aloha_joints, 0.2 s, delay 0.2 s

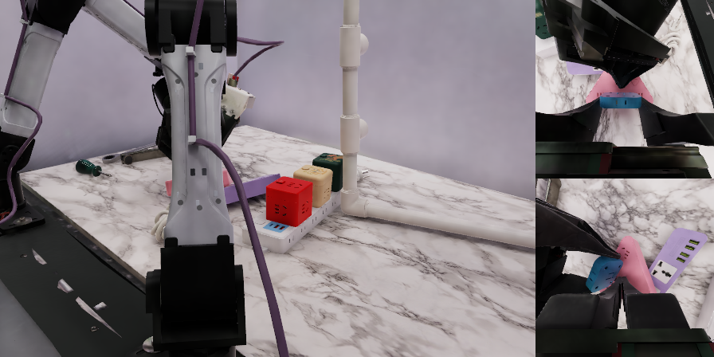R joints 53 121 90 -17 9 33, 328 122 69, 51 43 -74, 35 -89 -28, 0. L joints -5 114 77 -60 60 99, 329 155 70, -15 -85 -51, -99 16 1, 66. Camera -208 -612 369, 65 68 -34, 73 -69 0
[-0.089, 1.991, 1.339, -1.055, 1.044, 1.720, 0.76, 0.922, 2.114, 1.572, -0.300, 0.153, 0.583, 0.00]

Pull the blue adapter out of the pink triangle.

[-0.067, 1.948, 1.410, -1.175, 1.094, 1.755, 0.29, 0.920, 2.138, 1.557, -0.345, 0.148, 0.578, 0.00]
